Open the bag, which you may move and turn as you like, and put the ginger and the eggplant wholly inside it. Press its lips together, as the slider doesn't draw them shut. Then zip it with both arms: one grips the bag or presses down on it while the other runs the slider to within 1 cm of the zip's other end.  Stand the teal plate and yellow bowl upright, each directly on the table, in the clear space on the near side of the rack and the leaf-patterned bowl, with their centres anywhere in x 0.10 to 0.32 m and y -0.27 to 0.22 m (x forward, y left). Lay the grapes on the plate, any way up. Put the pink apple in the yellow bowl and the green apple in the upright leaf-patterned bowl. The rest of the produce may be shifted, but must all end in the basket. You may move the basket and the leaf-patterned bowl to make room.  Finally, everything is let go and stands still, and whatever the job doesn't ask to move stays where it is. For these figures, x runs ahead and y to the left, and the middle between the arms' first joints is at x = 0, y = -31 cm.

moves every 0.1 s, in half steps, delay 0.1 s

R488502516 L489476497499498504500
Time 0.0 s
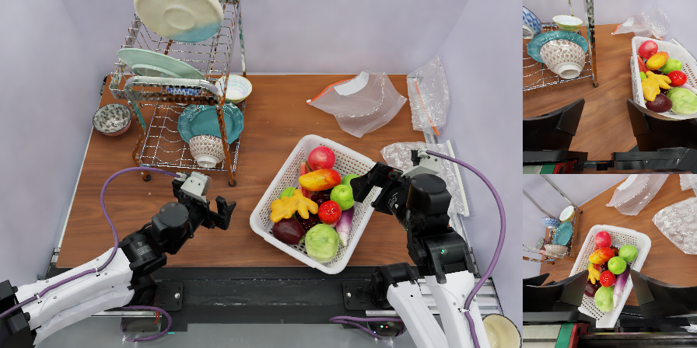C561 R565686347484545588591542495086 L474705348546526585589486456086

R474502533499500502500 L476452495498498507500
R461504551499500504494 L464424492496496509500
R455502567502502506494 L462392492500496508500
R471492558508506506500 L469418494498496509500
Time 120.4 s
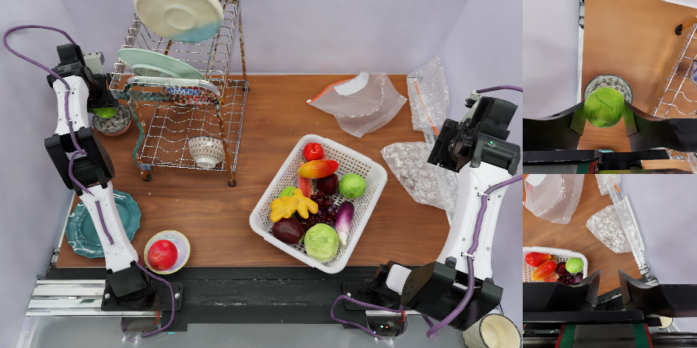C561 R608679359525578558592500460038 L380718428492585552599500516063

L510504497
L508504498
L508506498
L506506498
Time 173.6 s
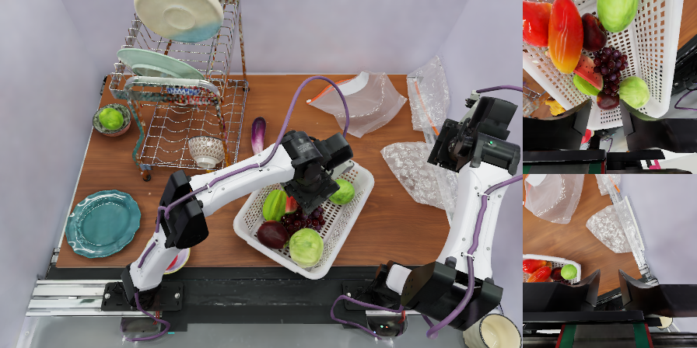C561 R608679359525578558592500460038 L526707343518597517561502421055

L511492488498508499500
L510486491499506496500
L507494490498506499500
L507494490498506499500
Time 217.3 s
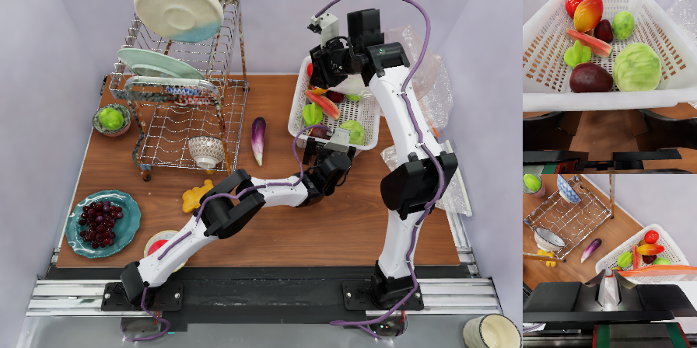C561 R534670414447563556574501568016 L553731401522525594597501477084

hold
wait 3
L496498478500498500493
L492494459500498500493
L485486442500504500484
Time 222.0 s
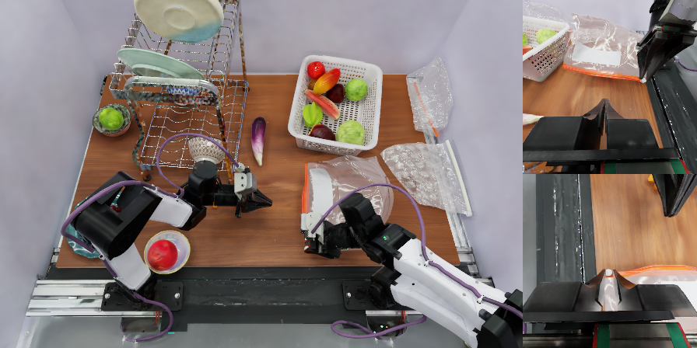C561 R529726321421561508506495600016 L508717348598517507507499400000

R506528479488494495490
R506526479488496495490
R505520482491496496490
R503508489
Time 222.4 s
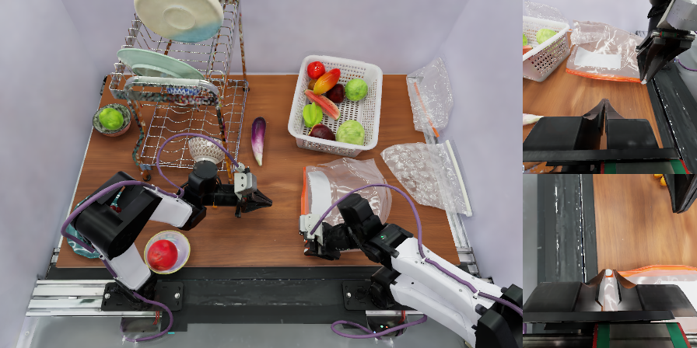C561 R529729319422562504505499600016 L508717348598517507507499400000

R501502496
hold
hold
hold
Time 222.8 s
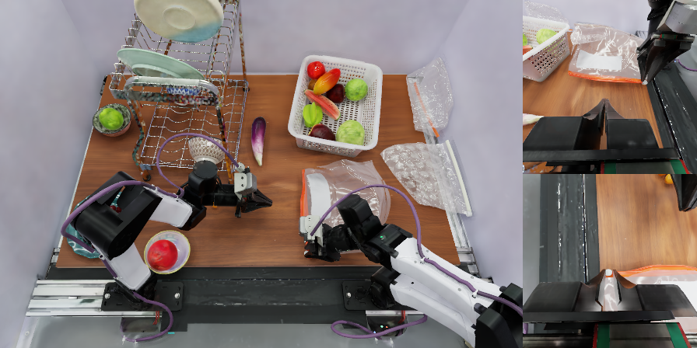C561 R529729318421562503503500600016 L508717348598517507507499400000

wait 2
R502512499
R502520499
R501526498
R501518502
R495510506
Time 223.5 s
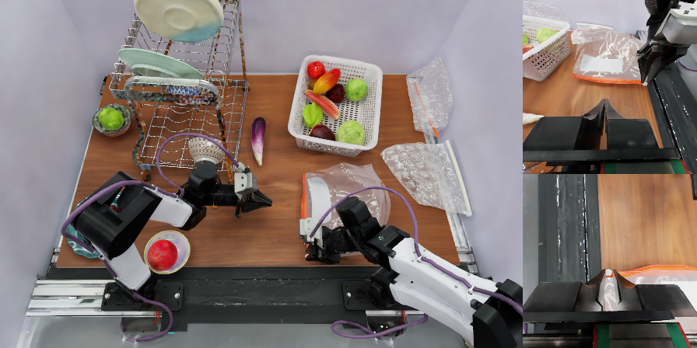C561 R531733317423564501503503600016 L508717348598517507507499400000

R495508510506502505490
R494512508505502503490
R496512507
R494506508
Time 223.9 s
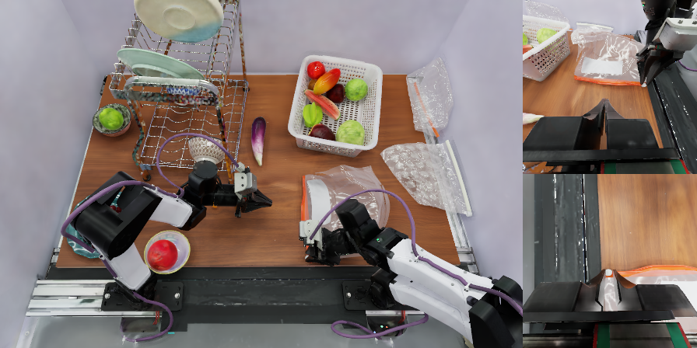C561 R531735317423563501503503600016 L508717348598517507507499400000

R495504510505502503490
R495502510
R496502507
R498502507502502501515
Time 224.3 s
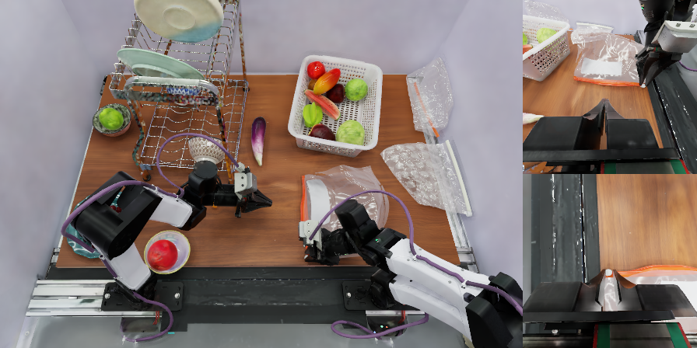C561 R530736317422563502503502600016 L508717348598517507507498400000

R499502504502502501515
R499502504502502501514
R499502504
R499500504
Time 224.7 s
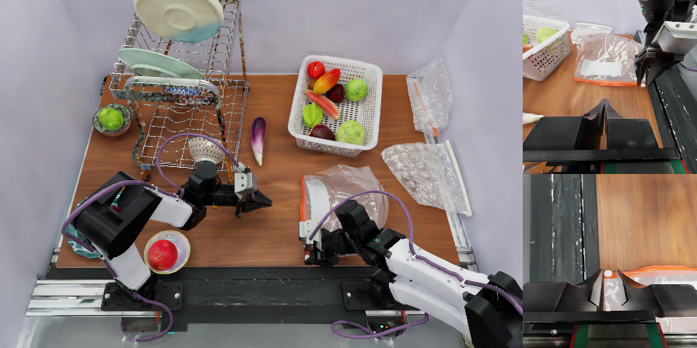C561 R530736317422563502503501600030 L508717348598517507507498400000

R499498504
hold
hold
hold
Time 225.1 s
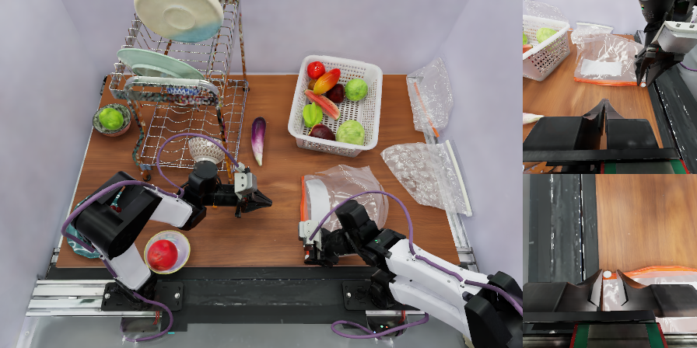C561 R530736318422562502503500600030 L508717348598517507507498400000

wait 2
R501478502
R502456501
R502430501
R499404504
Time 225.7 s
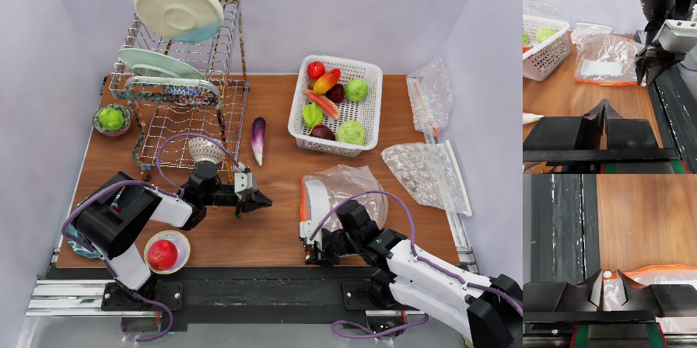C561 R530732318421562503503500600030 L508717348598517507507498400000

R512402505496504493500
R526412503490508488500
R557438517485518477494
R582454530483528470494
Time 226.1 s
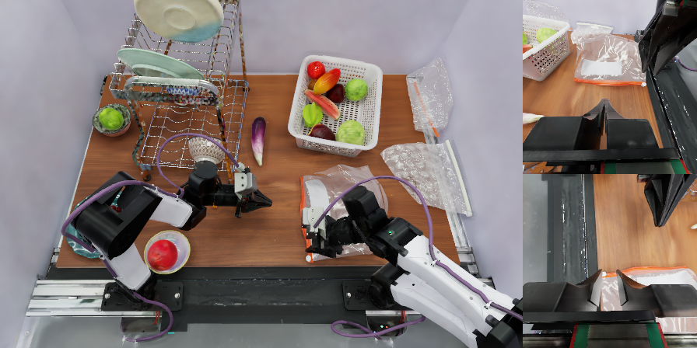C561 R530716321421561508508498600028 L508717348598517507507498400000

R605468544481534464488
R616476547480534460492
R620478546479534458488 L515514500
R617476545481532458493 L529530500
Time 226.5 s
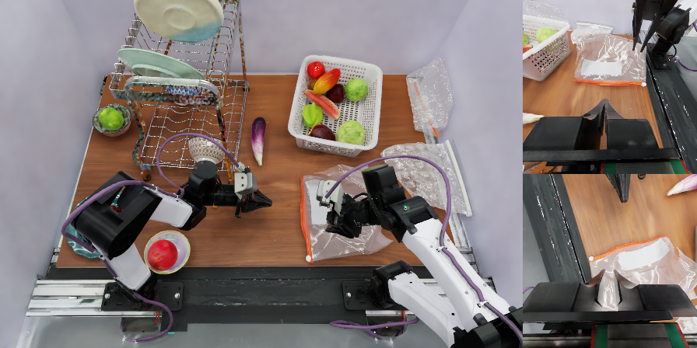C561 R546711333436574520532502595015 L508718348598518507508498400000

R615474544482532459493 L542542502502502499500
R613474544482532459500 L552536506505502496500
R605490540483534463491 L551524512508500493500
R597506534484532465494 L552516514510500491500
